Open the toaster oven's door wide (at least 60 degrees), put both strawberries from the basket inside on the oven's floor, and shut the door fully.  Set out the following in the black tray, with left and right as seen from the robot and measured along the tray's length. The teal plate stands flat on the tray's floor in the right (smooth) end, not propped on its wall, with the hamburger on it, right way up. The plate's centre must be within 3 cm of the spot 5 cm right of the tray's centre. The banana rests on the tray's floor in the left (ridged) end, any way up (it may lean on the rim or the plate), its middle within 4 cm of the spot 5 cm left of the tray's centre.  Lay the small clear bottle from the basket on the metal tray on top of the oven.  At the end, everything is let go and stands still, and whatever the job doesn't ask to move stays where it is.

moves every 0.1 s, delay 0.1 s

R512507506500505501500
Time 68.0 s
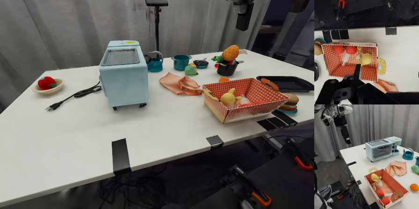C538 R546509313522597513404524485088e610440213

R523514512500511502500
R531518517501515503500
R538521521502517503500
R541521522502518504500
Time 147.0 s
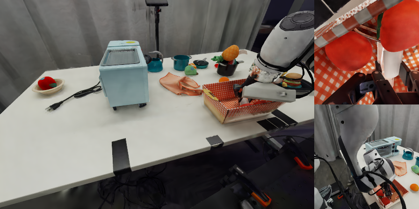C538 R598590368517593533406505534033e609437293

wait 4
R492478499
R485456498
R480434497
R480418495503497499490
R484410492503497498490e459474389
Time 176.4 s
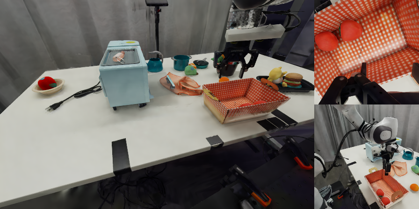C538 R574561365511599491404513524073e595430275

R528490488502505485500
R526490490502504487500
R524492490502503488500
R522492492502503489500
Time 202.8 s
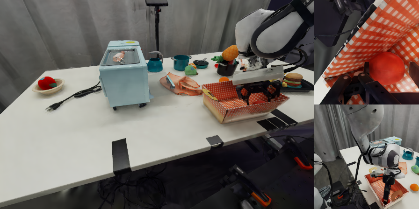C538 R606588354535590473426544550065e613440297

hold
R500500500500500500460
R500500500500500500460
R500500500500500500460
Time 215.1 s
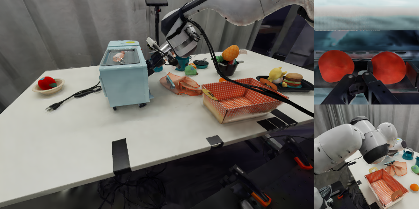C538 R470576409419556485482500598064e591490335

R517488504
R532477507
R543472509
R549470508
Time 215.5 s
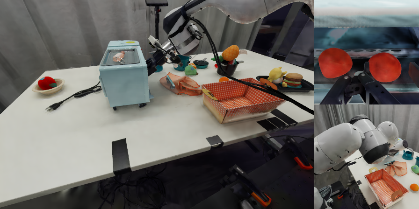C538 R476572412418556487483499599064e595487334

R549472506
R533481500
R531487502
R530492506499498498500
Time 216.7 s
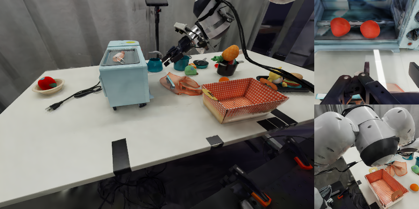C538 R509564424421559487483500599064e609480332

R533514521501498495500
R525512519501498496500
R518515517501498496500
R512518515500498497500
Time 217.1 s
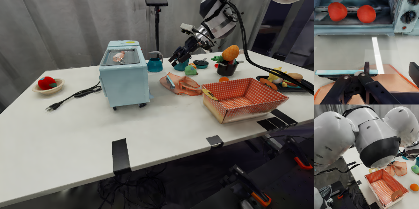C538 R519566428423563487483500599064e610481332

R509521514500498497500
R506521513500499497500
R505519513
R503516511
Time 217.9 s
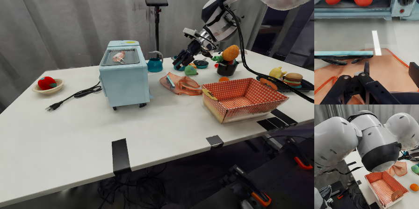C538 R524573432426566487483500598064e610485334

R500512508
R499510507
R498508506
R497507505
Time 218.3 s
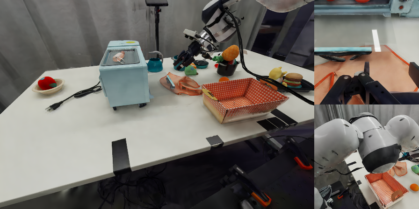C538 R525574432426566487483500598064e609487334

R497507505
R497507505
R498506505
R499503506
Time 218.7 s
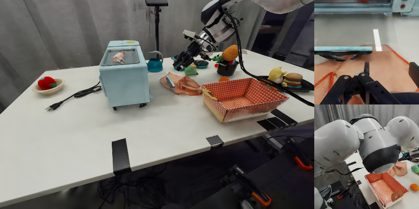C538 R524576432427567485481501598064e608488335

R501500505
R502498504
R502497502
R501498500
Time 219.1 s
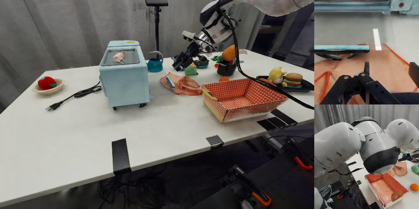C538 R524576434427567486481500598064e607490335

hold
R500500498
R500500498
R500500498
R500500498
R500500498
R500500498
R500500498
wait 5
R499507499501501499460
R497515499501501499460
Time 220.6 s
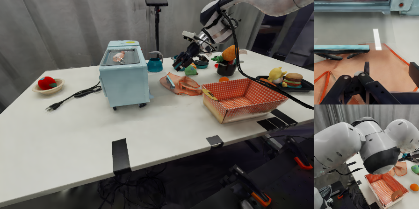C538 R524576434427567485481501598062e607490335

R494522499501501499460
R492527500501501500460
R485529501501501500460
R478530501502500500470
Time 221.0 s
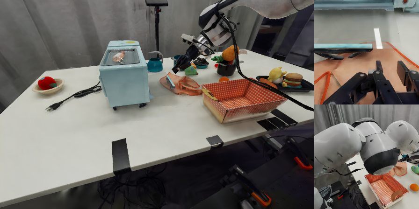C538 R523581432427567485482502598019e606491336

R467523500502500500481
R460514501503500500491
R465492503503501501500
R472473506502501502500
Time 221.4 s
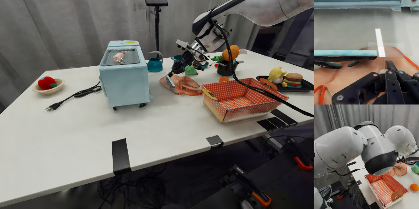C538 R513586429427567484480501598000e603493336

R478458507500502505500
R480448506499502507500
R475446502498502508500
R470447497498501510500
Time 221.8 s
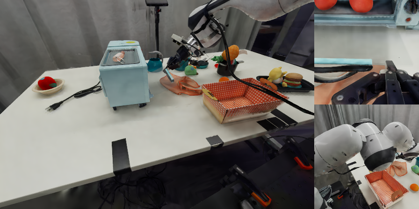C538 R507575430425564486481499598000e601491336

R465453494497501510500
R461458492497501509500
R462467491497501507500
R462474491498501504500
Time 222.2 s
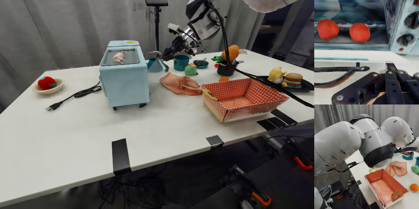C538 R497563428420558485481499598000e599488335

R464480493498501503500
R466484496
R472487500
R476490503500503502500
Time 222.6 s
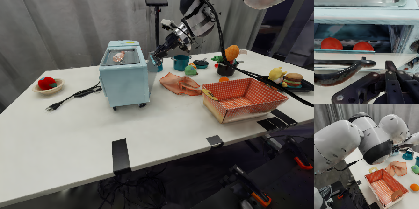C538 R488559425420557483479500598000e596487335

R480492505500503502500
R483493506500503502500
R485493506499503502500
R486494507499503502500
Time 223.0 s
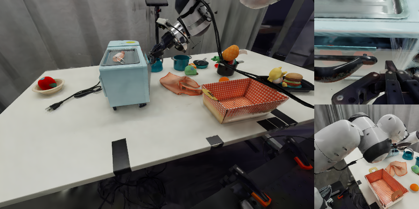C538 R484558424420557483479500598000e594487334

R486495507500503502500
R485496507500503502500
R485497507500503502500
R488498508500503502500
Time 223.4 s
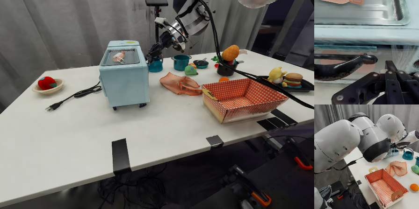C538 R481557423420557483479500598000e592487334

R490498509500503502500
R493499509500503502500
R494499510499503502500
R494499510499503502500
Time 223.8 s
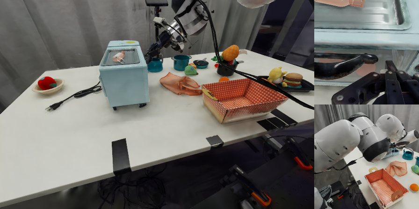C538 R480557423420557483479500598000e592487334

R494499510499503502500e491504500
R495500508500503502500e491504500
R495501505
R496501502
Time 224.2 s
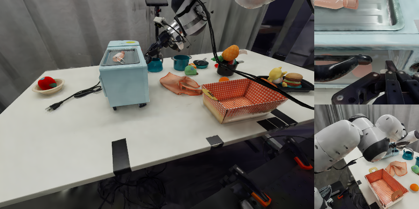C538 R480557425419556485482501598000e590488334

R496500500
R497500500
R497500499
R497500499
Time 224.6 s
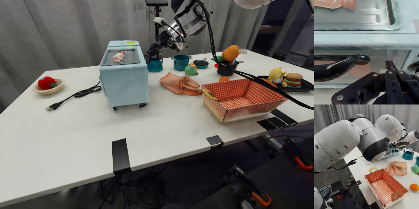C538 R480557425419556485482500598000e590488334

R497500499
R497500499
R497500498
R497500498
R497500498
R511494501499500500540
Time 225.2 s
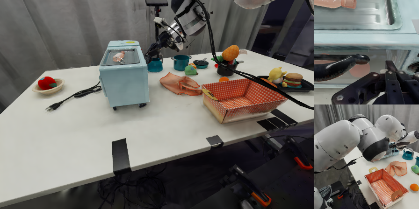C538 R480557426419556485482499598000e590488334

R525489503499500500540
R537484505499500500540
R540484505500499499540
R545483502499498499540
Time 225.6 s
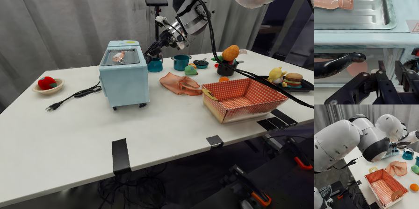C538 R483555429418555487484498599033e592487334

R543484497498498498540
R539486494498497498540
R535489491498497498536
R532491489498497498526
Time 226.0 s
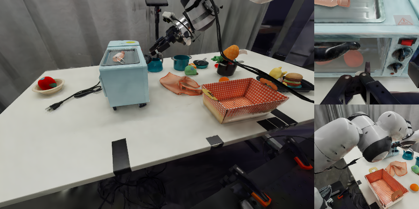C538 R491551432417555488484498599072e595485334

R529492488498497498516
R527493488498497498506
R526493488498497498500
R526493488498497498500
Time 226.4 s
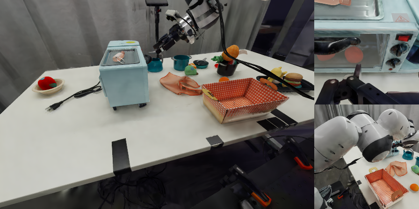C538 R495550432417555488484498599088e597484334

R526493488497497498500
R524494488497497498500
R521495487497498498500
R519496487498498498500
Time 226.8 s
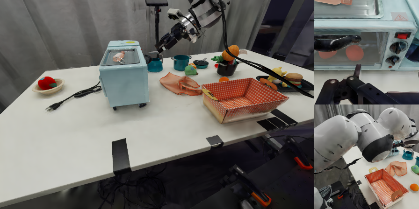C538 R497549432417555488484498599088e598483334

R517496487498498498500
R517496487498498498500
R517497488498498498500
R516497488498498498500
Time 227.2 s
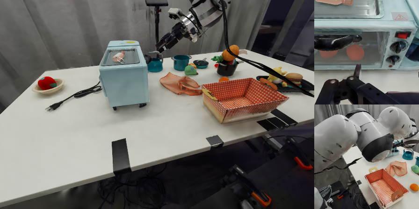C538 R498548432418555487484498599088e600482333

R511500489498498499500
R504503491
R499505493
R496504497
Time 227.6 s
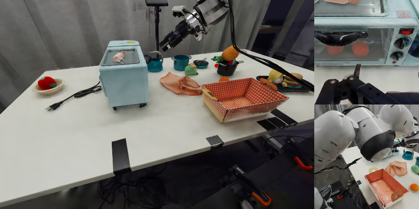C538 R502547429418556485482500598088e602479332

R496503500
R498501503
R499500505
R499500505
